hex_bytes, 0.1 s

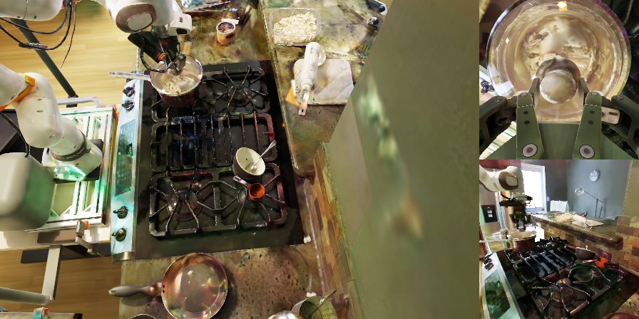R -247 916 832, -1 100 -1, 72 0 -69, 47. Camera 1110, -1 89 45, 100 1 0

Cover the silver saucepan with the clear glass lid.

8008008007FB8067EE408
